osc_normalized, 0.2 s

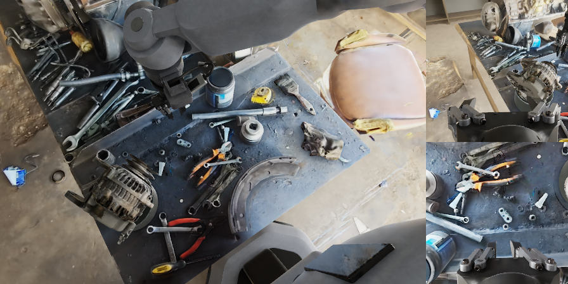R 532 22 117, 1 0 -100, 6 100 0, 25. L 296 451 276, 77 -31 -56, -38 -93 0, 90. Camera 211 124 766, 30 -20 -93, -55 -83 1

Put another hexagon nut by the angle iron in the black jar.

[0.002, 0.024, -0.286, -0.005, -0.007, 0.064, 0.43, 0.000, 0.000, 0.000, 0.000, 0.000, 0.000, -1.00]
